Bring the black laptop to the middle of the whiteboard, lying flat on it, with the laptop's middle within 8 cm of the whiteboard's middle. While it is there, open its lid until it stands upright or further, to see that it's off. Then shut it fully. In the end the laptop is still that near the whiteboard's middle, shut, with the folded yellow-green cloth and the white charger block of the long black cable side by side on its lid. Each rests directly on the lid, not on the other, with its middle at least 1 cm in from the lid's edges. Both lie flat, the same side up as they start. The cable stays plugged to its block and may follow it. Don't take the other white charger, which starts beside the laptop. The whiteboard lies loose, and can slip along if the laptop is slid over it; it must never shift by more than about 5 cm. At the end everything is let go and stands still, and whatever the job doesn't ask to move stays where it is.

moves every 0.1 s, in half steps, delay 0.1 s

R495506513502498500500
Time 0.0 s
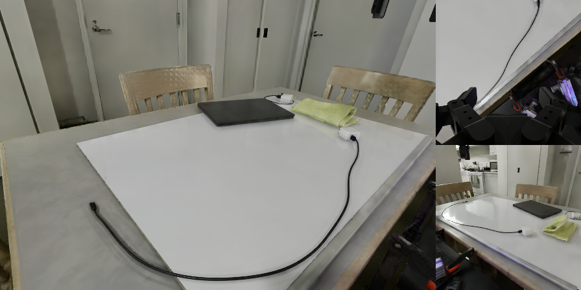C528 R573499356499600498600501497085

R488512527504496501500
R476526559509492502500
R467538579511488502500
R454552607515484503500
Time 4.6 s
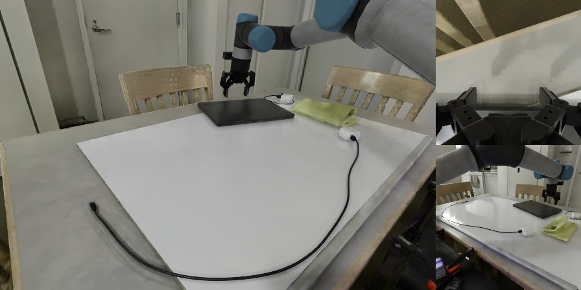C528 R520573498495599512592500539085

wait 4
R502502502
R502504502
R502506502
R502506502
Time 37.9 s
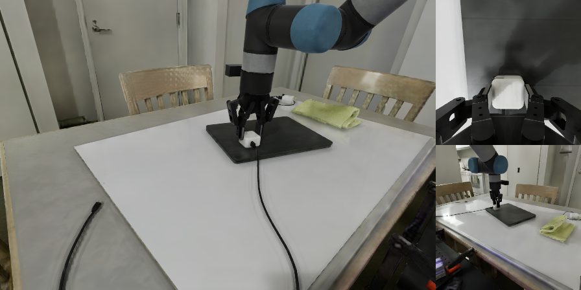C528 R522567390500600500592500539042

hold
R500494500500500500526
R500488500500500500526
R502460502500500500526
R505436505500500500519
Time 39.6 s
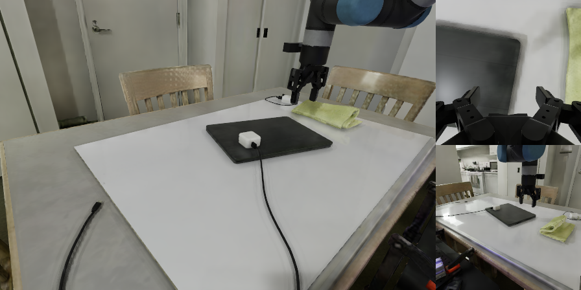C528 R570555431500600501585499553076

R614506595498490500506
R614506595500490500506
R601504584500492500507
R588504572500492500500
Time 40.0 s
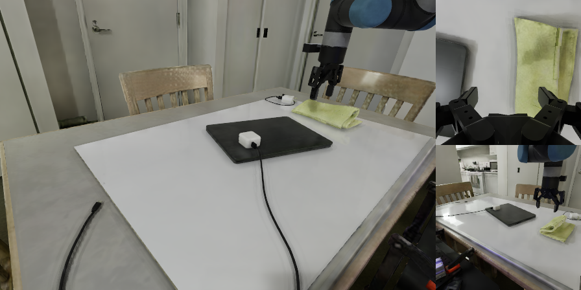C528 R590556449500600500581499559082

R562504550
R545504535498496500500
R522502516
R510500506
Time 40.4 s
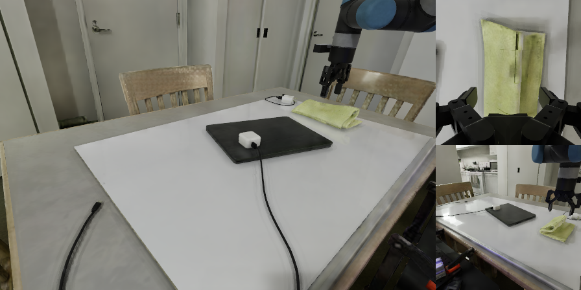C528 R601556458500600500579500562084

hold
hold
R504516499500504500500
R506532499500508500500
R508556500500510500500
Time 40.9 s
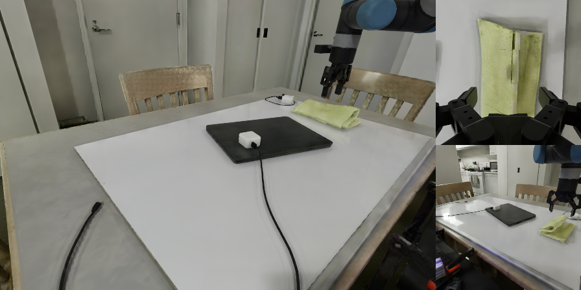C528 R601558458500600500579500561084

R508568500500510500500
R506566499500506500500
R503554497
R502540498
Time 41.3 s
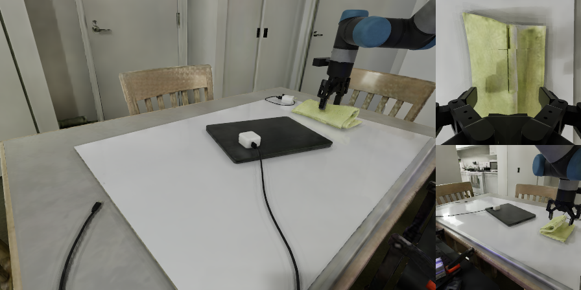C528 R602568458500600500582500557084

R502534498
R502528498
R501528496
R501522496
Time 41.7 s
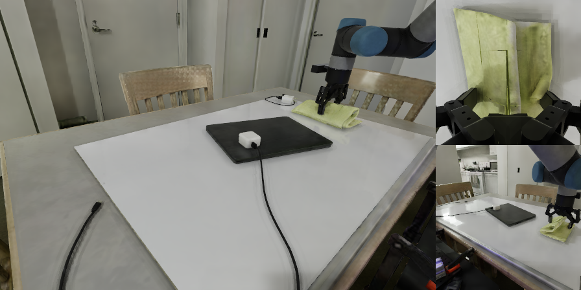C528 R603574459500600501582499557084

R501516494
R501508494
R501506496
R501504496498500500490
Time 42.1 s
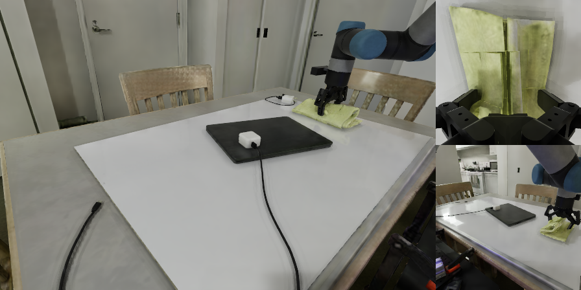C528 R603575459500600501582499557084

R501502496498500500490
R501500496498500500485
R501498496500502500494
R502496498500502500488
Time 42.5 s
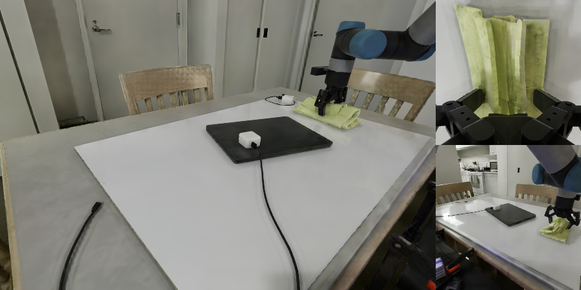C528 R603575458500600500582500557071

R502494498500500500494
R502494498500500500490
R502492498
R502484500
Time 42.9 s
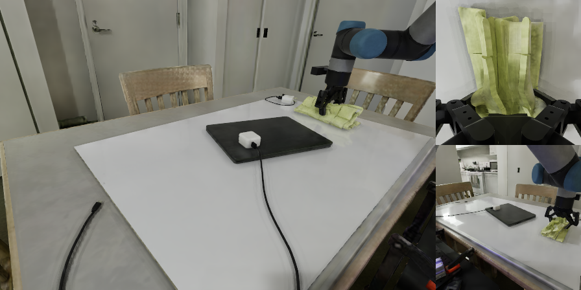C528 R603575458500600500582500557060

R502476500
R500450500
R500430500
R500428502
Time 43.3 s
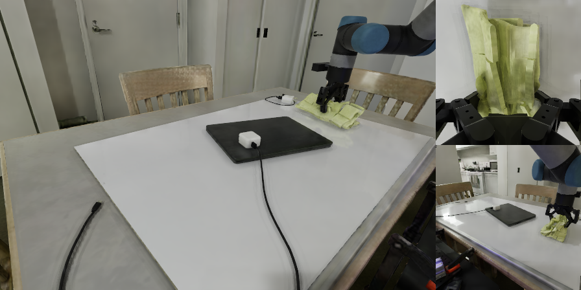C528 R603570458500600500582500557058

R500442502
R500466502
R500482500
R500492500
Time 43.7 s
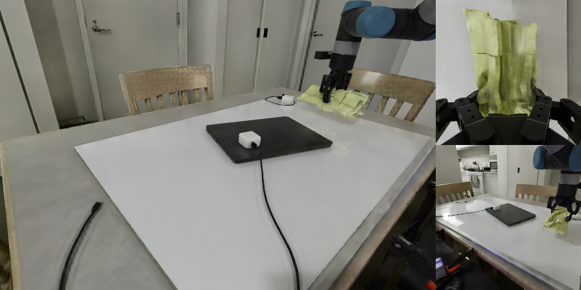C528 R603562458500600500582500557058

R500494502
R500492502
R500494502
R500496500
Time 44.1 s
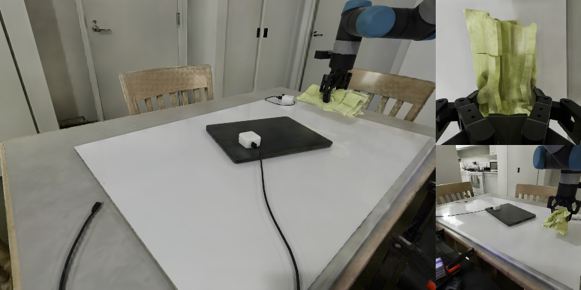C528 R603561458500600500582500557058

hold
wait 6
R489498488
R480498476500502500500
R456498450500506500500
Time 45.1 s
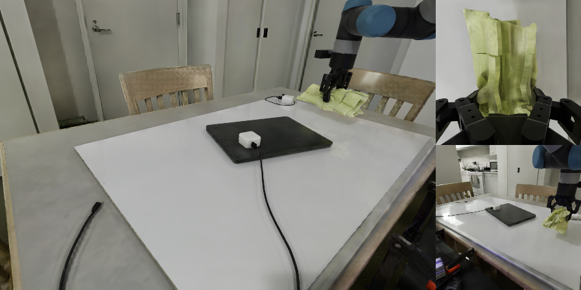C528 R602561457500600500583500556058

R440498434500508500500
R426496416500508500500
R423496413500508500500
R420496409500510500500
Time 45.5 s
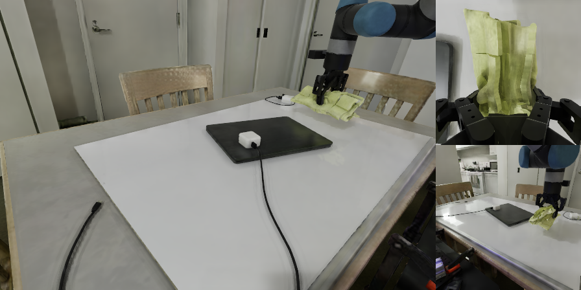C528 R591560445500600500585500552058

R418496410500510500500
R420496409500510500500
R420496409500508500500
R420496409500508500500
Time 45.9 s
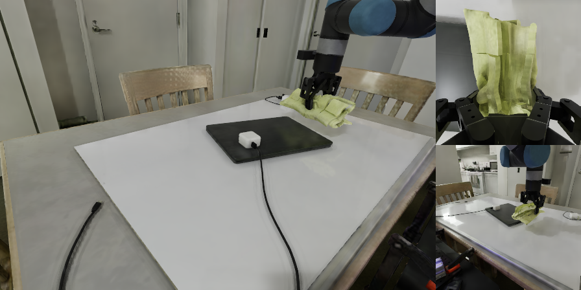C528 R577560428500600500588500547058

R418496410500508498500
R423498415500510498500
R429500420500510500500
R448518444500506500500
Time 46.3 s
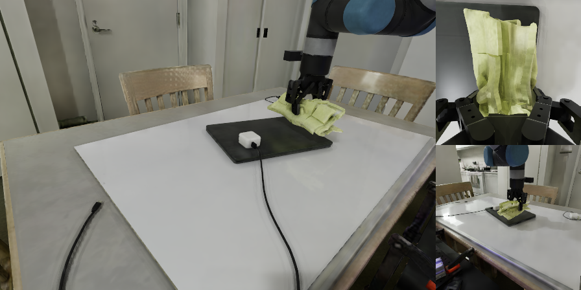C528 R562559412501600500591499541058

R466536467
R484548491
R492548500
R495538507
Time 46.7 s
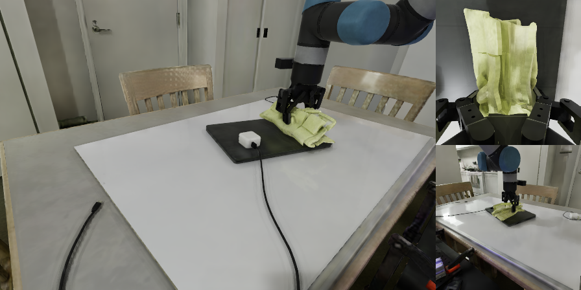C528 R557564407500600501592499539058

R495532507
R492520512498500500508
R492518512498500500508
R491512516498500500514
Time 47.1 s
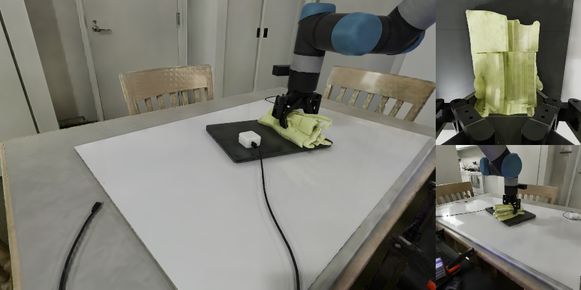C528 R556569409500600501592500539062

R491514516498500500507
R490512519498500500513
R491512516500500498507
R491512516500500498511
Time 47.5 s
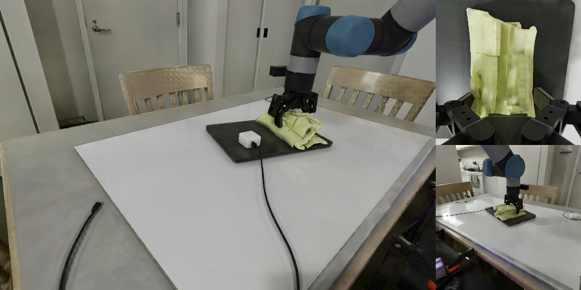C528 R554570412500600500592500539076

R491512516498500498506
R489510517498500500505
R491506516
R493502514497500505500
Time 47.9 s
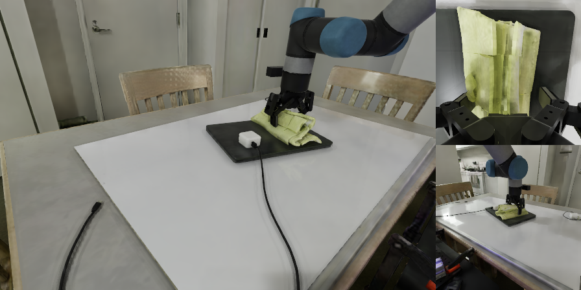C528 R553571415500600500592500539085

R493500514495500507500
R494496510491500516500
R495492507490500521500
R497488505487498525500
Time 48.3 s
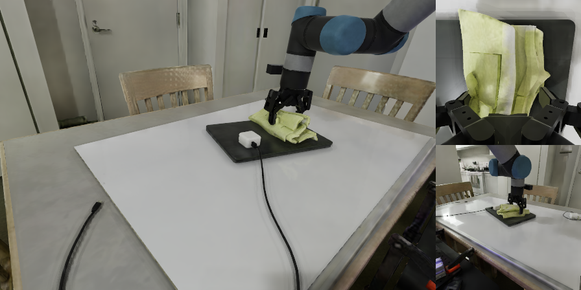C528 R552570417494600497592507539084

R497484505489498525500
R499480504492500518500
R501476504496500509500
R500474502
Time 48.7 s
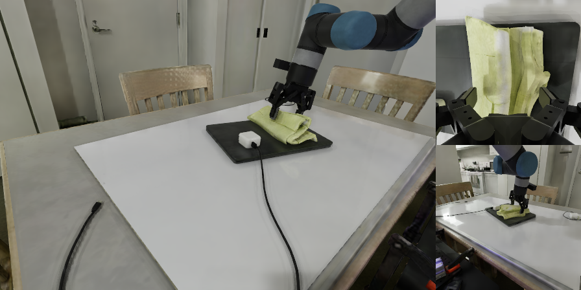C528 R551566418480598491590522538084

R500472502
R500482502
R500492502
hold
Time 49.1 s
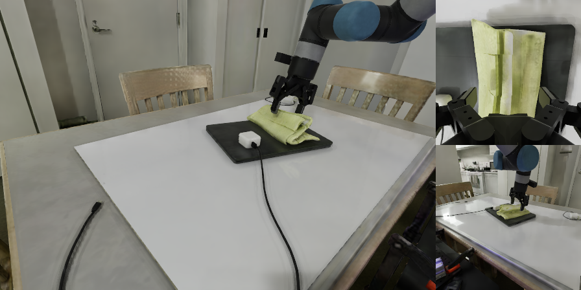C528 R551563418480598491590522538084

hold
hold
hold
hold
